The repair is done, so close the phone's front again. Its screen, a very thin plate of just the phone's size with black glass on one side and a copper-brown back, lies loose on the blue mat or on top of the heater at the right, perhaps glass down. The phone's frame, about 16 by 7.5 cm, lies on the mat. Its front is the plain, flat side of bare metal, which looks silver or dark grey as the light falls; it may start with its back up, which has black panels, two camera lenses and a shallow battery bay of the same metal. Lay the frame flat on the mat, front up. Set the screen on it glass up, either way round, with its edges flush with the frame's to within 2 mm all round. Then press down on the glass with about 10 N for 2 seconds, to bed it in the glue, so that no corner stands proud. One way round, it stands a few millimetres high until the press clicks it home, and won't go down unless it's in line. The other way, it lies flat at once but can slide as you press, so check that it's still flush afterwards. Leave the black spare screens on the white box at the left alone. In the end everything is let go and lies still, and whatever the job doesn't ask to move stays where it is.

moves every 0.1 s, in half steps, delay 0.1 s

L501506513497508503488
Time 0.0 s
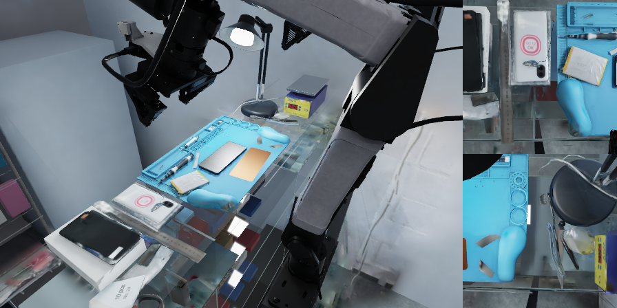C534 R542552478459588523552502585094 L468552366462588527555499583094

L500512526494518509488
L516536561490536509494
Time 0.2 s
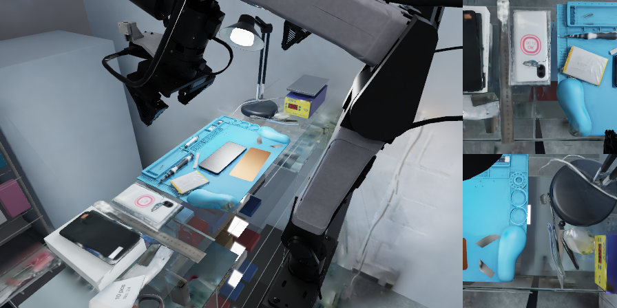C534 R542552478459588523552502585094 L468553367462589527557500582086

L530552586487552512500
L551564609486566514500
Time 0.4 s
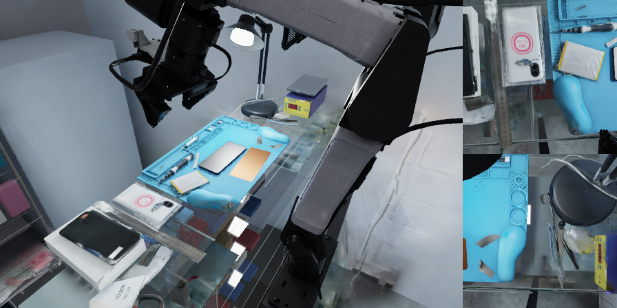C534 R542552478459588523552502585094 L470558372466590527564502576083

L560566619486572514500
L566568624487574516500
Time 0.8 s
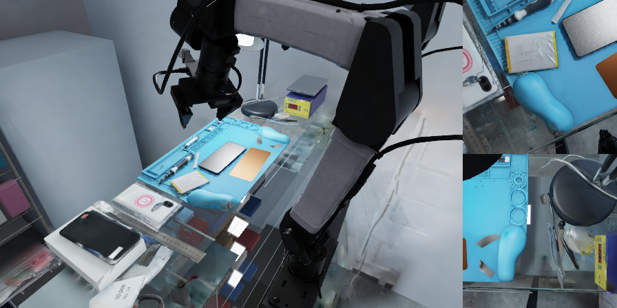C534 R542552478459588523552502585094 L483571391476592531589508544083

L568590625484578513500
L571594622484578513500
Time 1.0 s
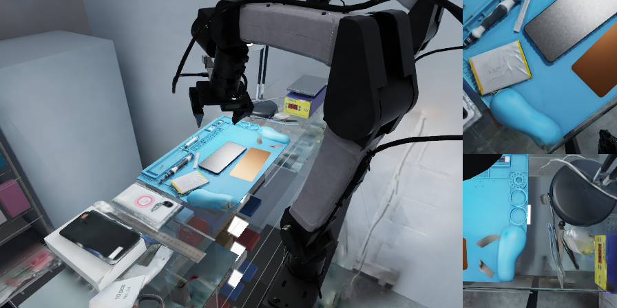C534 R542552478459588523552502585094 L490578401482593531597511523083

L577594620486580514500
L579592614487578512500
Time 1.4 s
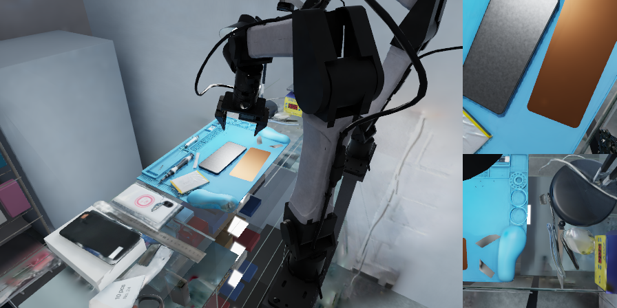C534 R542552478459588523552502585094 L505595419491596527597514480083

L565570580488556508500
L539554559491538505500
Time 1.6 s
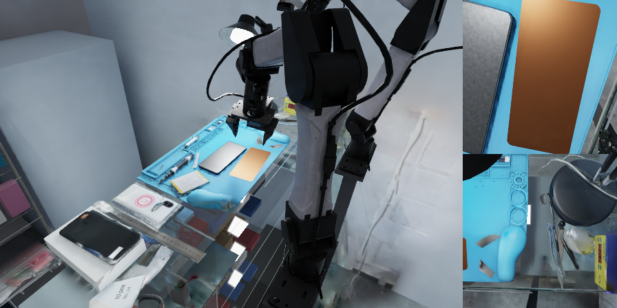C534 R542552478459588523552502585094 L512604424495598521592513462083

L520548541490522503500
L504544517489510500500
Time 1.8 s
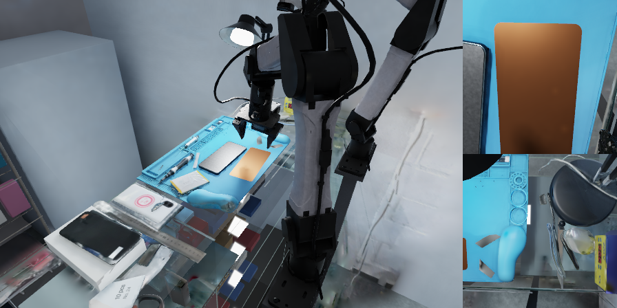C534 R542552478459588523552502585094 L515609428496598518587512453083

L496538505487506499500
L498520504494504500500
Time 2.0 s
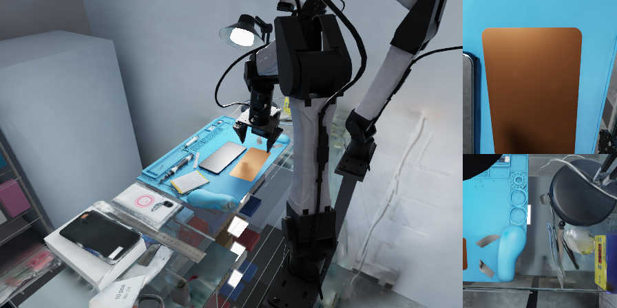C534 R542552478459588523552502585094 L516613429496599515587511451083

L498506506
L498498506
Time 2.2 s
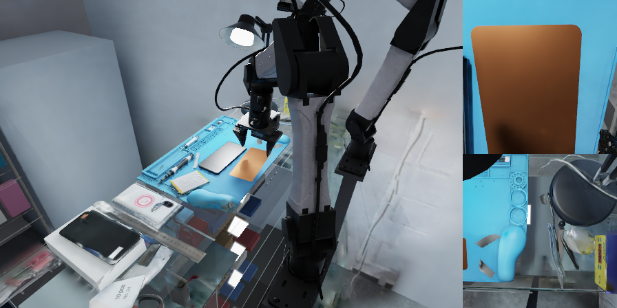C534 R542552478459588523552502585094 L516615429497599513586510451083

L498498504
L498498504
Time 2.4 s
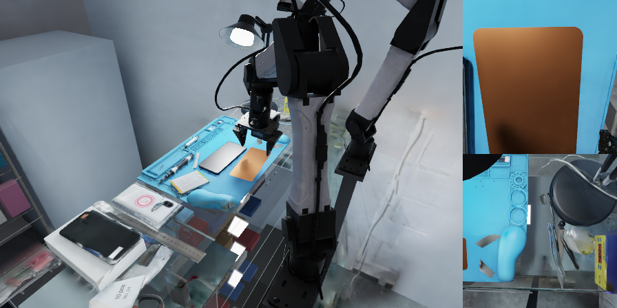C534 R542552478459588523552502585094 L516615429496599513586510450083

hold
hold
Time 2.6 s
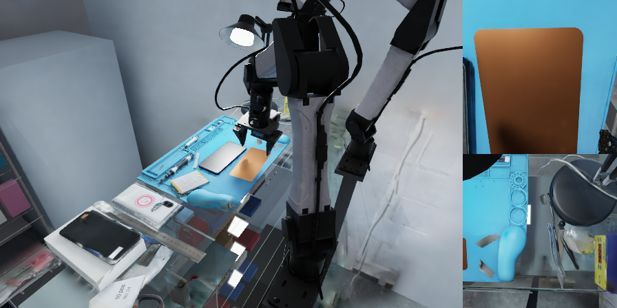C534 R542552478459588523552502585094 L515615429496599514586510450083

hold
hold
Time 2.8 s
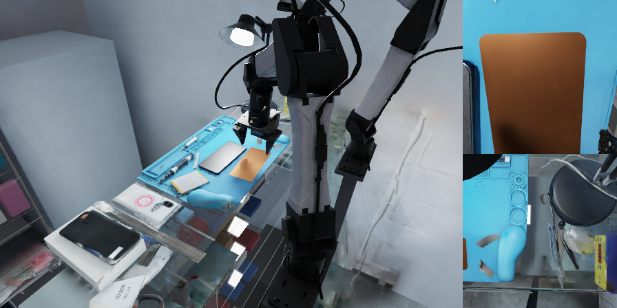C534 R542552478459588523552502585094 L515615430496599514586510450083

hold
hold
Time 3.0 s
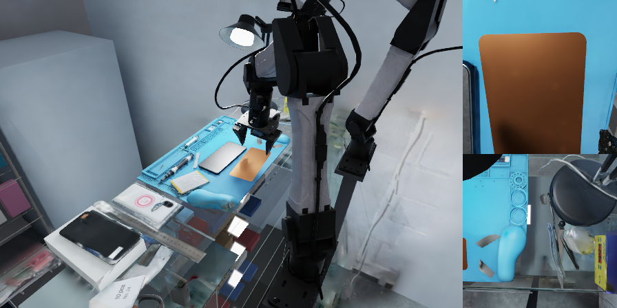C534 R542552478459588523552502585094 L515615430496599514586510450083

hold
L497504490496498500500
L493510480492496499500
L489518469488494497500
L485524457484492496500
L480530449483488495500
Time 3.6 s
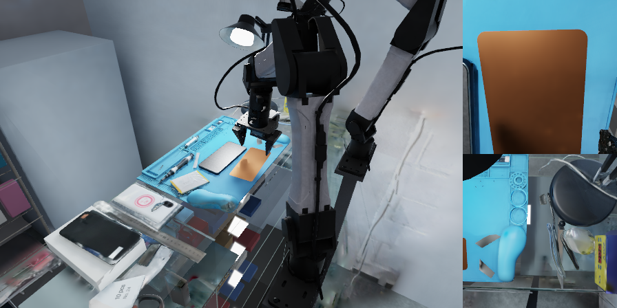C534 R542552478459588523552502585094 L515615429496599513586510450083

L481536440481488494500
L487538441481490494500
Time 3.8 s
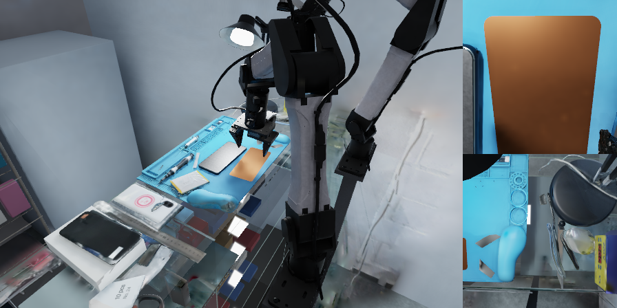C534 R542552478459588523552502585094 L512616428496599511587509452083

L493536443481492494500
L498528456484494496500
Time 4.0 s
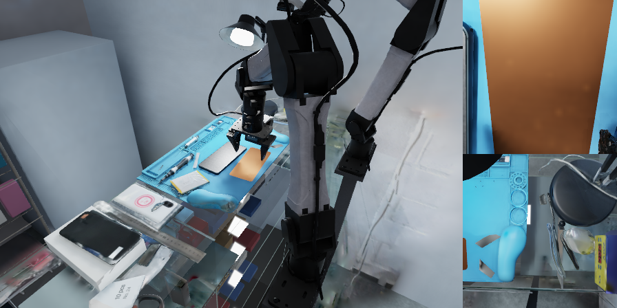C534 R542552478459588523552502585094 L511618425497600508589507454083

L504522465488496497500
L505518467489496495500
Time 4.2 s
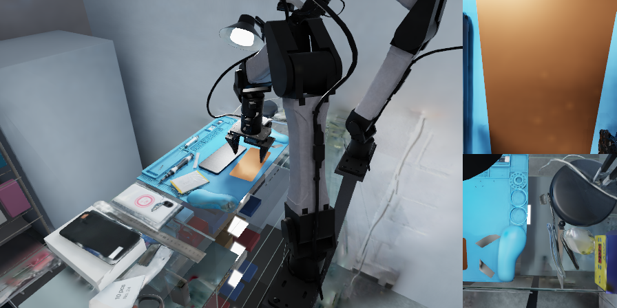C534 R542552478459588523552502585094 L510619424497600507589506455083

L504518469491496496500
L506516470491498496500
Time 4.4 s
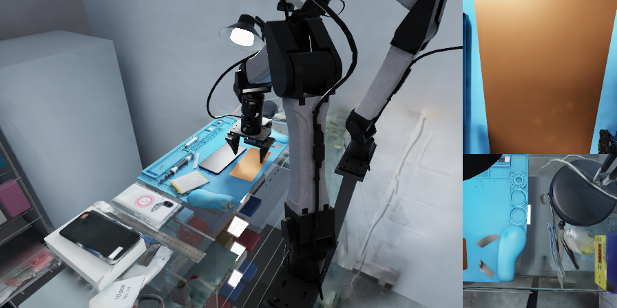C534 R542552478459588523552502585094 L510619424497600507589506455083

L506516470491498496500
L505510478493498497500
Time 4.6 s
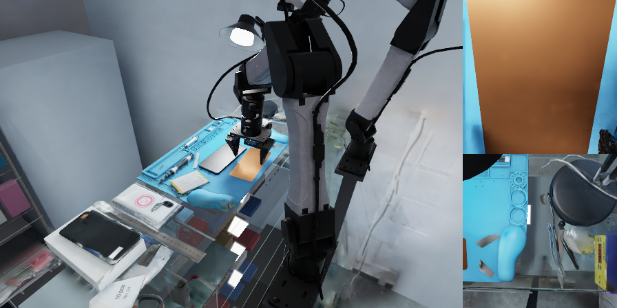C534 R542552478459588523552502585094 L511620422497600505589505455083

L503504488
L500500494
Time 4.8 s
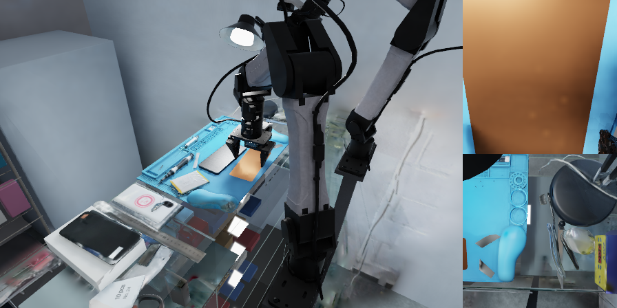C534 R542552478459588523552502585094 L511621421498600503589503455083

L502502494
L502502496
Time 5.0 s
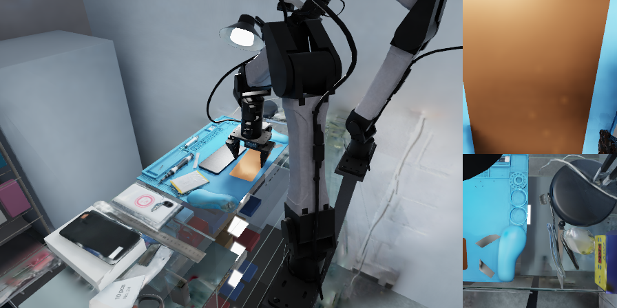C534 R542552478459588523552502585094 L511621420498600503589503455083

hold
hold
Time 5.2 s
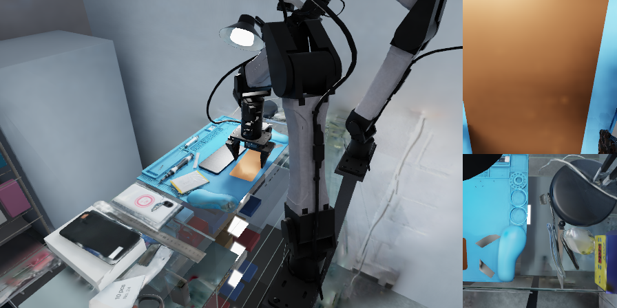C534 R542552478459588523552502585094 L511621420498600502589503455083

hold
L500504500498498499500
L501510498496496498500
L501516498494496498500
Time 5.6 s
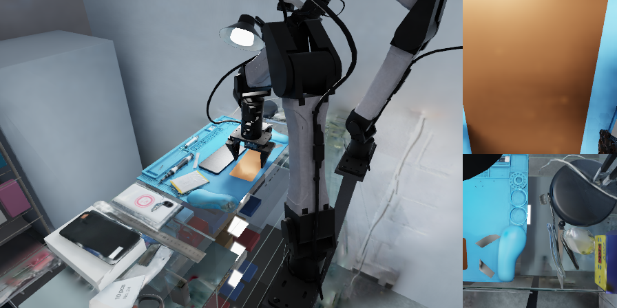C534 R542552478459588523552502585094 L511621420498600502589503455083

L500520500494498498500
L502524494493498497500
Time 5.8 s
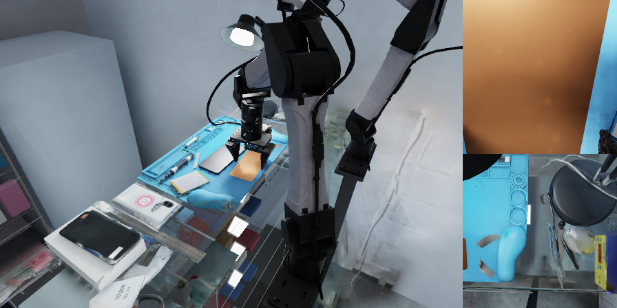C534 R542552478459588523552502585094 L511623419499600500590501456083

L504524491491498496500
L503518493493500497500
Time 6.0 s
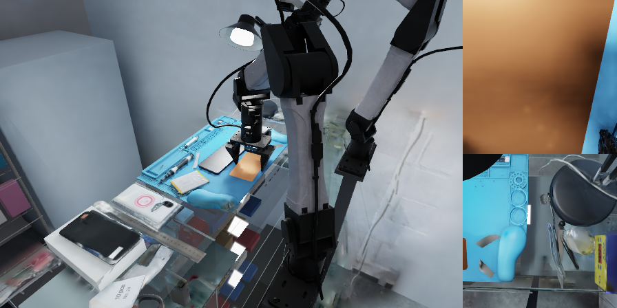C534 R542552478459588523552502585094 L511624419499600499590500456083

L503518493494500498500
L503518493494500498500
L503518493494500498500
L503518493494500498493
L503518493493498497493
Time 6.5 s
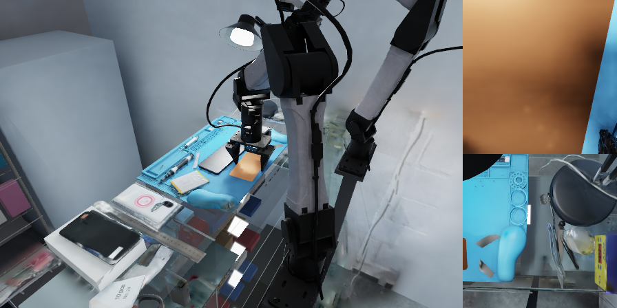C534 R542552478459588523552502585094 L511624419499600499590500456082

L503518493493500497486
L503518493494500498486
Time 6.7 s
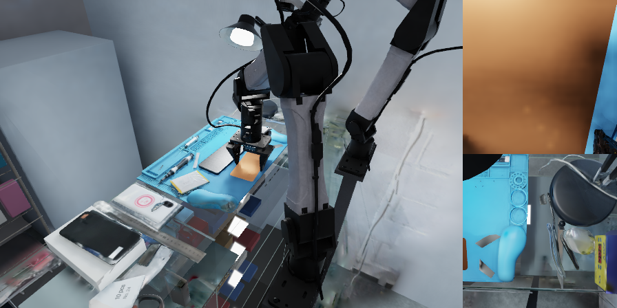C534 R542552478459588523552502585094 L511624419499600499590500456076

L503514493494500498486
L503514493494500498493
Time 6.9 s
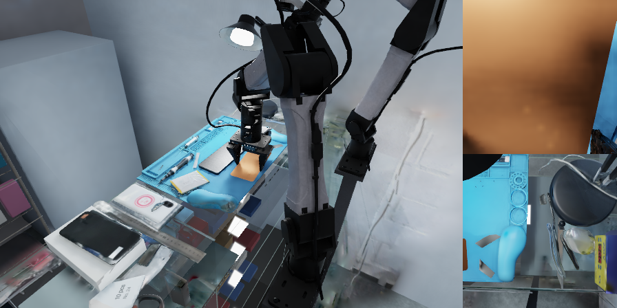C534 R542552478459588523552502585094 L511624419499600499590500456074

L503514493494500498493
L503514493494500498493
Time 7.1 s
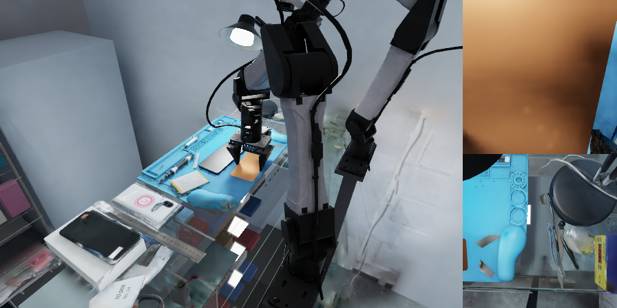C534 R542552478459588523552502585094 L511624419499600499590500456074

L503514493494500498490
L503514493494500498490
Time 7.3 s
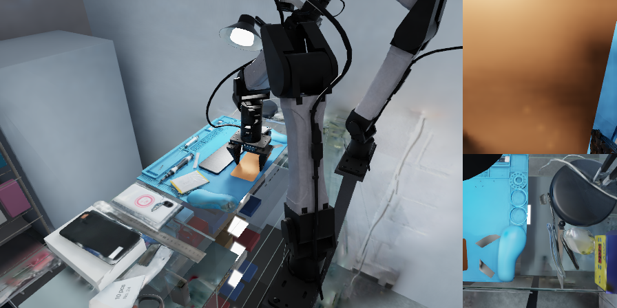C534 R542552478459588523552502585094 L511624419499600499590500456074

L503514493494500498490
L505514493494500498490
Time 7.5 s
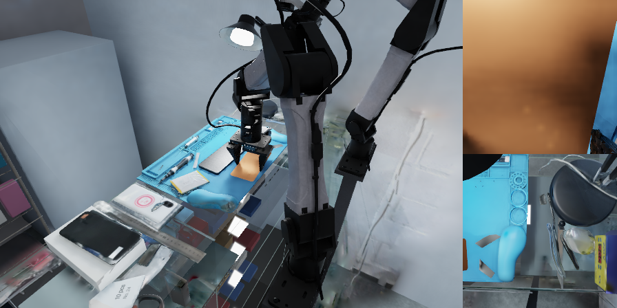C534 R542552478459588523552502585094 L511624419499600499590500456074

L503514493494500498490
L503514493494500498490
L503514493494500498490
L503514493494500498490
L503514493494500498490
L503514493494500498490
L503514493494500498490
L503514493494500498490
L502500494498500499490
L502484496504500500490
R467486495502490522500 L507446516525498497490
R437472490506482543500 L514406536545494495490
R414464463506466569500 L516376552572486482490
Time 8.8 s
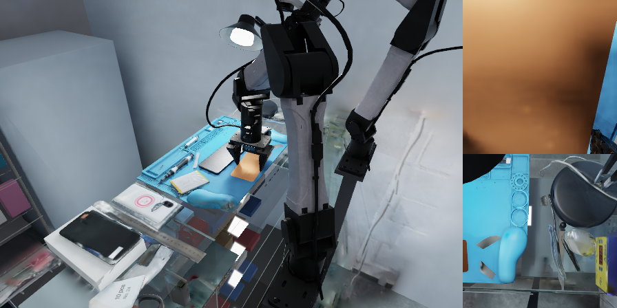C534 R540552478457587522551504586094 L511623418500600500590500457074

R404452439508454587500 L513354579596480472490
R409450411507442595500 L505360578606476461490
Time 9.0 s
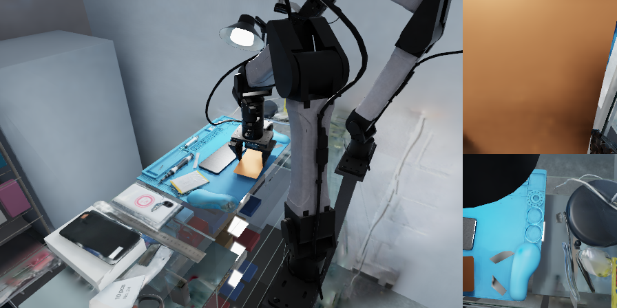C534 R535553476445581519546510588094 L513617418504599512592501461074

R410448397507434600500 L502372570609476454490
R417456384508426598500 L504372560612486453490
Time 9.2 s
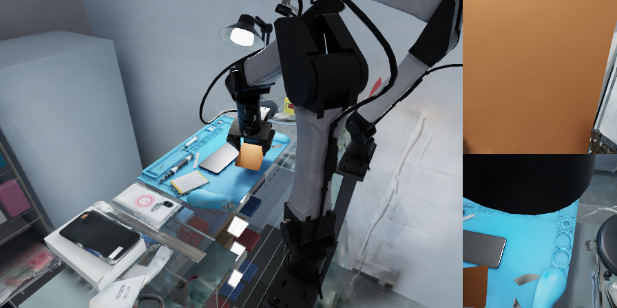C534 R531554469428568512532519593094 L512610420511594532595499470074

R426458379509422594500 L503356557618494455490
R439458380510422588500 L501338550624504462490
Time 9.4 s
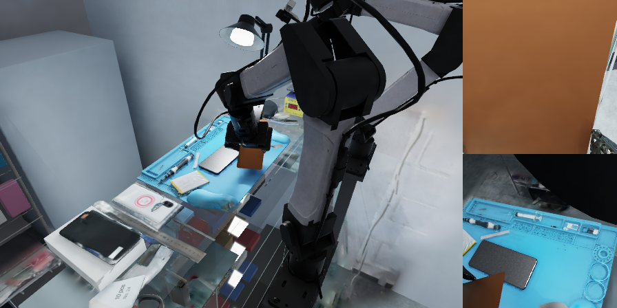C534 R526556461415552498513524596094 L512608419520584551597491478074

R451456383512422583500 L499326539627512470490
R463458388513424574500 L504330521620522480490
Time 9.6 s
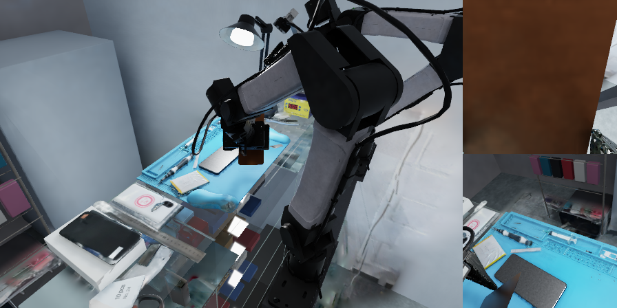C534 R521559452409537483492525597094 L511603420526567569597483481074

R475462391515426569500 L508336507614528490490
R485466394516428562500 L512346496603536501490
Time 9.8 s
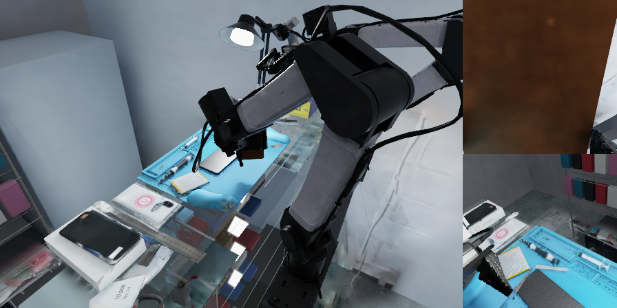C534 R518560445408523467472521594094 L510598420530548582595477478074

R491478399514430555500 L516354487595540511490
R496492410512436546500 L516374483579540517490
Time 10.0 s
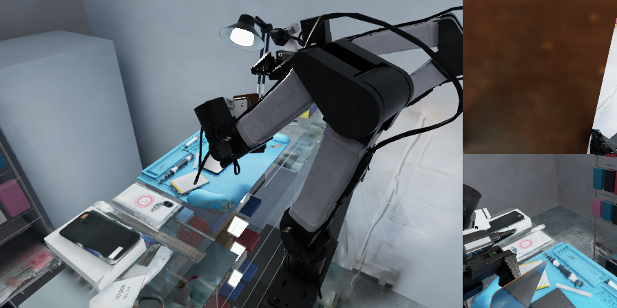C534 R516561437413513452454515588094 L510592419535529589593477471074

R499500418510440539500 L518402477565540520490
R501506429508450529500 L515424478550534520490
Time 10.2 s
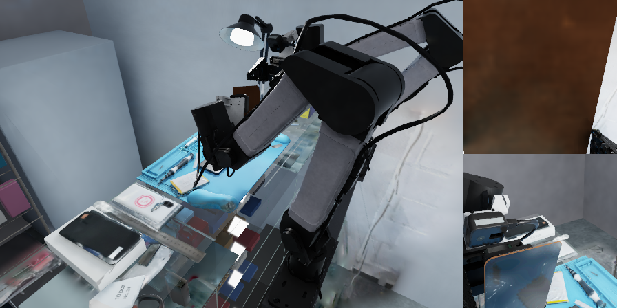C534 R514563431421506440440510580094 L510587418541515590591481462074

R503508441506458522500 L515436480541528521490
R504506454505468515500 L512446486532522522490
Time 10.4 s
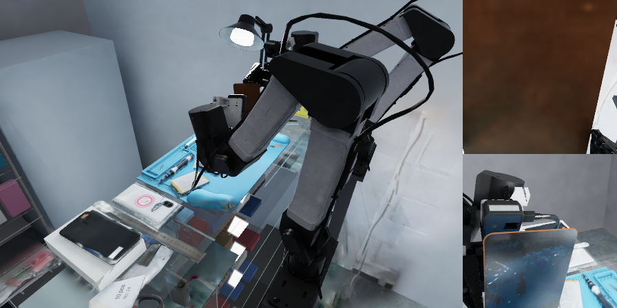C534 R513565426428503431431507572094 L510584417546508588588484455074

R504508465503474510500 L509454489526516521490
R505504476502484505500 L507458492522512520490
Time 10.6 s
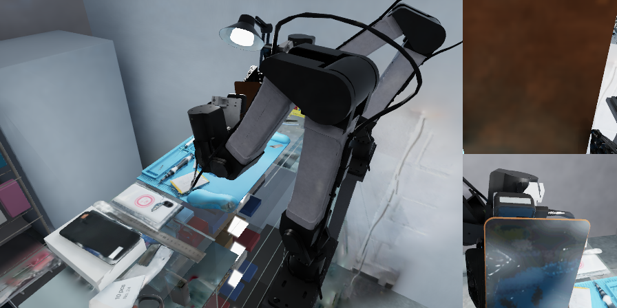C534 R513566423433502426426504567094 L510583416550504587586486451074

R506500485501488503500 L506462496518508518490
R508496490501492503500 L505466498518506518490
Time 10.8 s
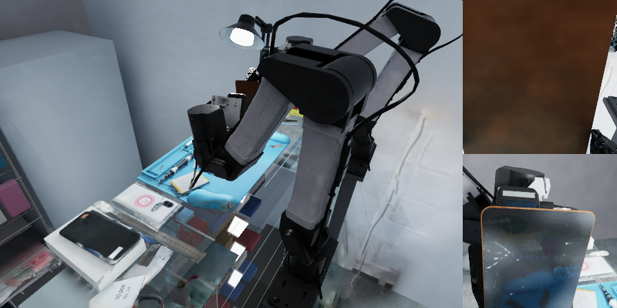C534 R512567422435501424424503565094 L510582415551503586585488450074

R507496492501494503500 L505468498517506518490
R506496491501494503500 L505468498517506518490
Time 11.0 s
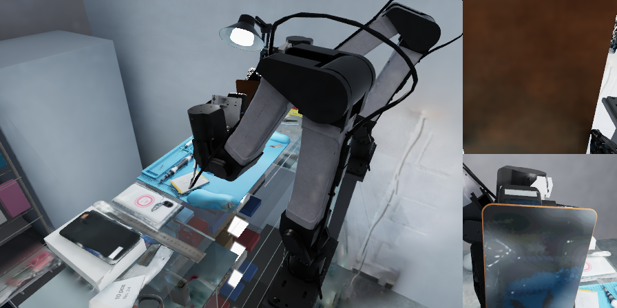C534 R513567422436501423423503564094 L510582415552502586585489449074

R505496493 L503472499514504514490
R505496493 L500476500510502513490
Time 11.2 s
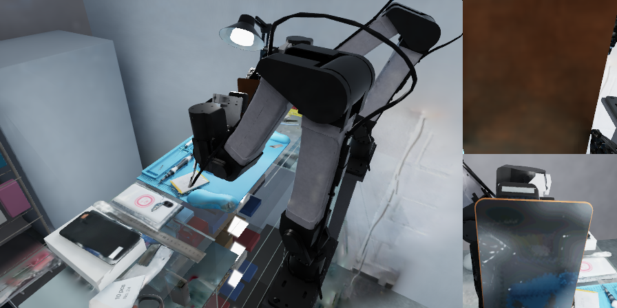C534 R513567422437501423423503563094 L511581415553501585585492447074

R502496494 L499482502507500509490
R502498496 L497486501506500507490
